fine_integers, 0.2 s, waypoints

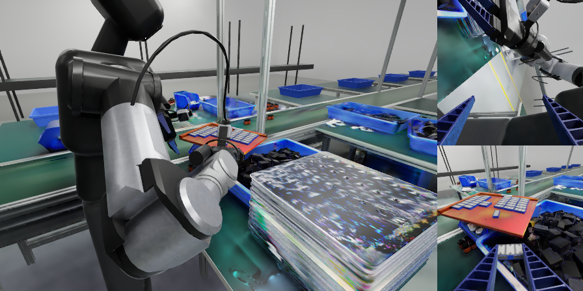R 351 -86 211, 68 71 -17, 72 -69 0, 37. L 174 -1 255, 1 -96 -27, -34 -25 91, 103. Camera -85 -690 556, 50 77 -40, 84 -54 0
35148,-8645,21146,-19084,-8224,-16126,3746,17369,-69,25547,18216,-3122,2524,10340

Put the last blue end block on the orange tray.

37598,-6140,20968,-19100,-8184,-16058,2542,17322,-34,25593,18221,-3135,2528,10340
